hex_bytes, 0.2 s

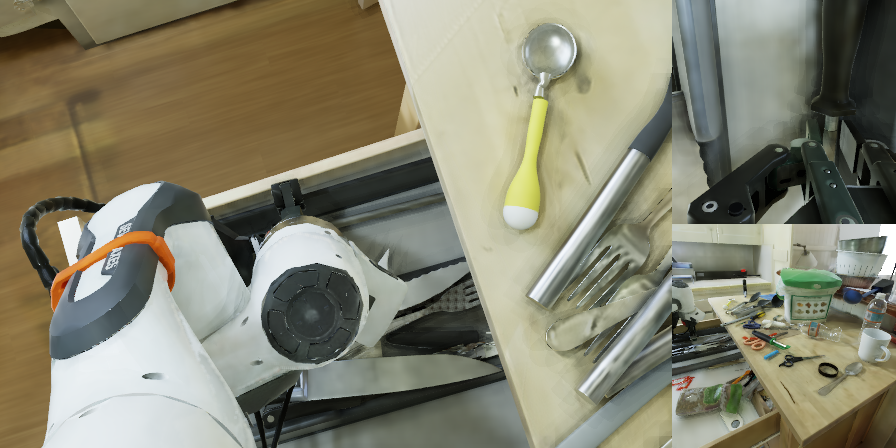R -38 935 129, -7 96 29, -24 -30 92, 22. Camera 766, 0 99 15, 100 0 0

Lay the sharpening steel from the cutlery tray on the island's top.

7FE7FC8008127F8818FF5
